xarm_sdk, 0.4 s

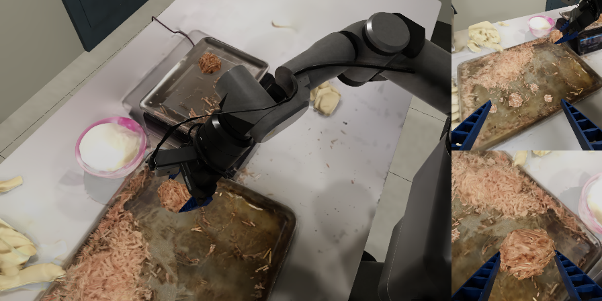R 500 148 138, 36 44 -82, 78 -62 0, 73. L 243 414 269, 75 -31 -58, -37 -93 1, 101. Camera 288 341 770, 24 -46 -86, -87 -48 2
right.set_servo_cartesian([500.2, 147.8, 137.9, 179.7, -34.6, 51.8])
right.set_gripper_position(615)
left.set_servo_cartesian([243.3, 413.6, 269.0, 179.5, -54.2, -21.6])
left.set_gripper_position(850)

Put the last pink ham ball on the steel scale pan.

right.set_servo_cartesian([523.6, 133.1, 164.3, 180.2, -35.1, 48.9])
right.set_gripper_position(594)
